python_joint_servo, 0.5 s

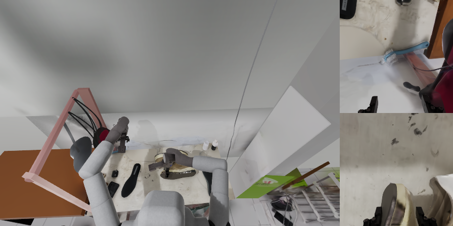R joints 91 18 -107 -87 35 48 54, 400 9 85, -2 15 -99, 98 20 1, 54. L joints -121 23 135 -51 -1 -67 -70, 578 344 288, 16 34 -93, -15 94 31, 70. Camera -63 -34 1227, 71 -1 -71, -3 -100 -2
right.servo_j([1.596, 0.322, -1.860, -1.527, 0.604, 0.830, 0.936])
right.gripper.move(0.054)
left.servo_j([-2.106, 0.408, 2.350, -0.883, -0.022, -1.161, -1.229])
left.gripper.move(0.070)

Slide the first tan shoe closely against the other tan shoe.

right.servo_j([1.584, 0.300, -1.871, -1.471, 0.591, 0.799, 0.941])
right.gripper.move(0.014)
